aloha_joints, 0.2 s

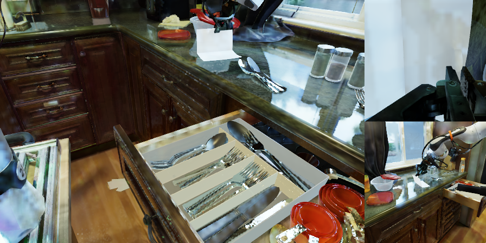R joints 2 33 27 -89 30 137 8, 668 406 91, 5 64 -77, 7 77 64, 9. Camera 211 -394 278, 31 78 -55, 93 -37 0
[0.044, 0.584, 0.463, -1.550, 0.516, 2.389, 0.139, 0.10]

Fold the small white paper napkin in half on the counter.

[-0.003, 0.578, 0.492, -1.584, 0.587, 2.404, 0.061, 0.00]
